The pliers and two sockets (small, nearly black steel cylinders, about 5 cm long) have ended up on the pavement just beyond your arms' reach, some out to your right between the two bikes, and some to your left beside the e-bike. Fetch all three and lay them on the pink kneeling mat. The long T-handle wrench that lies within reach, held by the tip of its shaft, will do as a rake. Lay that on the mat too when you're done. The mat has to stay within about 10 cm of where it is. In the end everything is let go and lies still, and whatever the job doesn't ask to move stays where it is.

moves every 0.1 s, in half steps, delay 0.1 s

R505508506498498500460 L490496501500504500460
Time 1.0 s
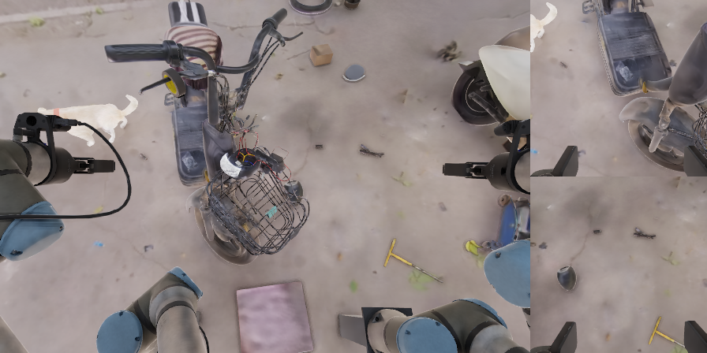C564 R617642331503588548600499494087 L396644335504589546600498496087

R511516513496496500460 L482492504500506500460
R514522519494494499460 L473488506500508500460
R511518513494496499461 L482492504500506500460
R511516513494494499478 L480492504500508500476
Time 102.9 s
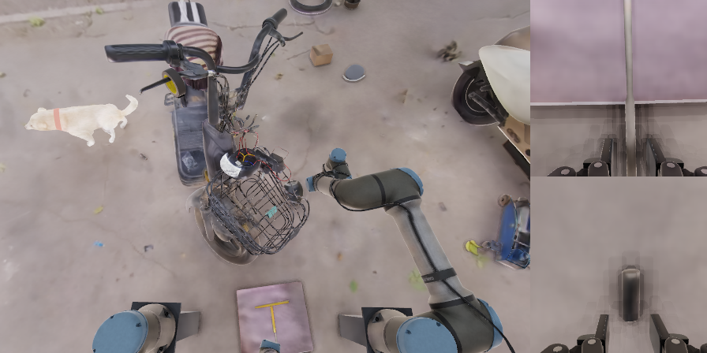C564 R586856421500600500510500400037 L514862195497596528599500511031

L500502500500500502468
L498500502500500500469
L500500502500500500484
L500500502500500500492
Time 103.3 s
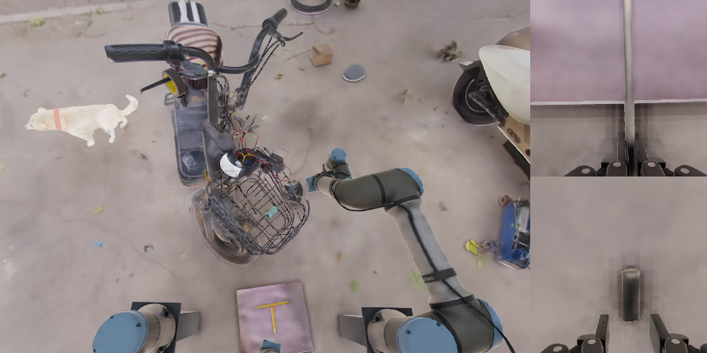C564 R586856421500600500510500400037 L514862195497596528599500511008

L500500502500500502492
L500500500498500500492
hold
hold
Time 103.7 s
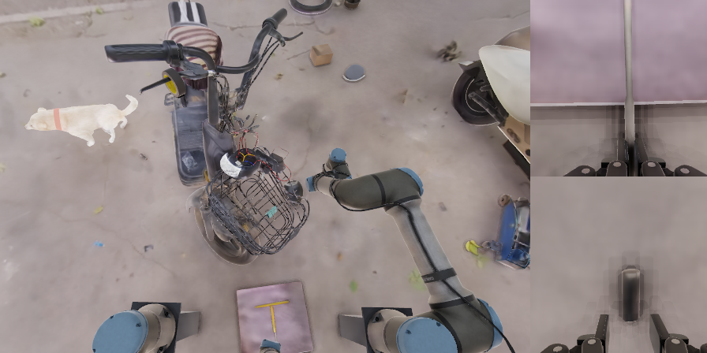C564 R586856421500600500510500400037 L514862195497596527599500511008

hold
hold
L500476500498500500492
L500452500494500499492
L502410504490500499492
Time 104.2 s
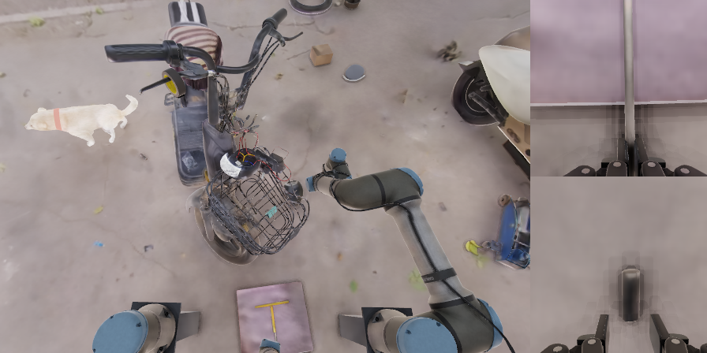C564 R586856421500600500510500400037 L514860195497596526599500511008

L503390506486500497492
L502374518484500497492
L500376526484500497492
L499378540484500499492
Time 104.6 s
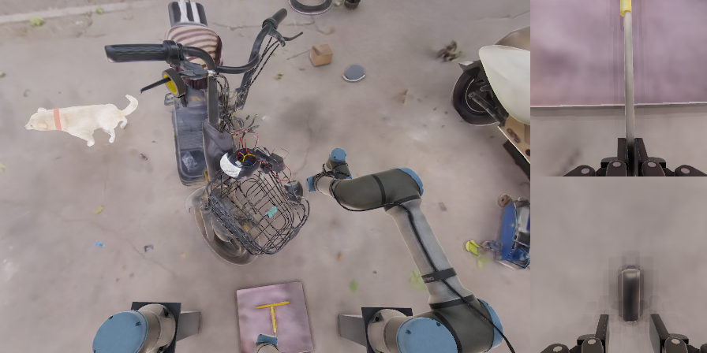C564 R586856421500600500510500400037 L514841197498598518599500511009

L500382546484500497492
L497388562482500496492
L496392570482500496492
L496396574484500499492
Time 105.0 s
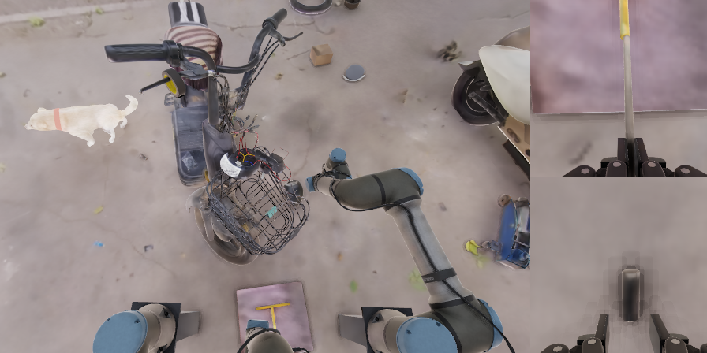C564 R586856421500600500510500400037 L513820206499600508599500511009

L496396572486500499492
L496390546492500499492
L498382520
L502396500
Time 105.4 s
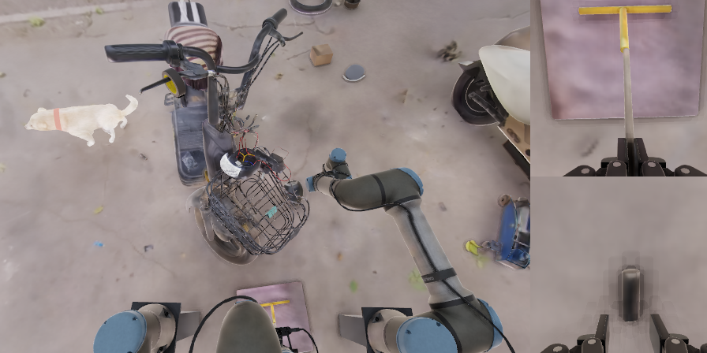C564 R586856421500600500510500400037 L512800217499600500599501511009

L502416500
L502456500
L502480500
hold
